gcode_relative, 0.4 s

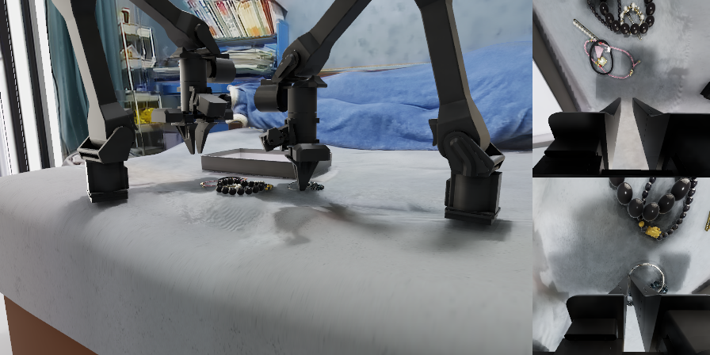R 146 -35 13, 0 0 -100, 94 34 0, 1. L 188 210 78, 0 1 -100, -88 48 1, 16. Camera -605 -127 172, 96 21 -19, 22 -98 -1

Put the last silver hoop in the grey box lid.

T1 G91 G1 X0.2 Y0.4 Z28.8 A0.0 B0.0 C0.0 S0.0
T2 G91 G1 X0.0 Y0.0 Z0.0 A0.0 B0.0 C0.0 S17.7
